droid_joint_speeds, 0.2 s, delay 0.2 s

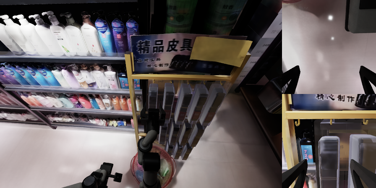R joints -28 -21 -8 -134 -15 71 0, 621 -84 1005, 99 6 10, 6 -100 -1, 63. L joints -54 72 -74 -142 -7 57 -58, 349 172 559, 0 -1 -100, -100 3 0, 90. Torso joints 280. Base. Camera 268 -93 1511, 63 11 -77, 13 -99 -4

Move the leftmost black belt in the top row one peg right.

[0.03, 0.02, -0.05, -0.13, 0.00, 0.10, 0.02, 0.28, 0.00, 0.00, 0.00, 0.00, 0.00, 0.00, 0.00, 0.00, 0.000, 0.000, 0.000, 0.00]
